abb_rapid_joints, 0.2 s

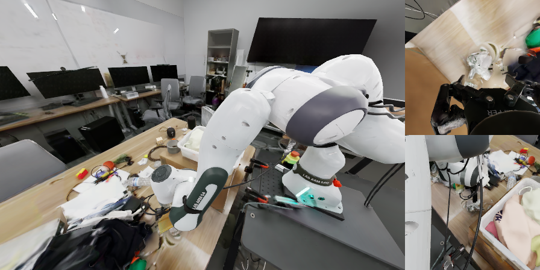R joints 45 55 -8 -102 13 155 64, 497 366 125, 0 0 -100, 57 82 -1, 100. Camera 272 515 789, 39 -72 -58, -87 -49 2
MoveAbsJ [45.0,55.4,-8.1,-101.7,12.9,155.0,63.9], vmax, fine, tool0;
g_MoveTo 100.1;

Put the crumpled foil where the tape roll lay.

Stop;
